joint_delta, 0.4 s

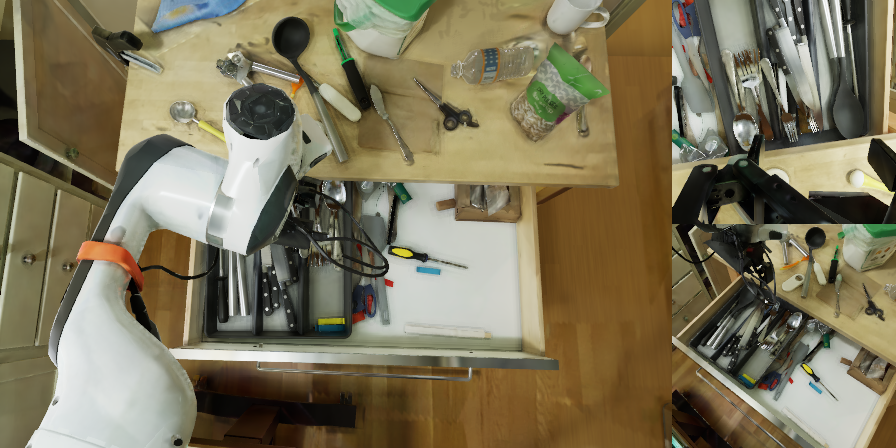R joints -1 11 -9 -105 7 113 -9, 593 -84 360, -3 8 -100, 8 99 8, 87. Camera 412 -212 1127, 19 2 -98, 10 -100 0

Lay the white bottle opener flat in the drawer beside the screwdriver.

R490645495649499510512500
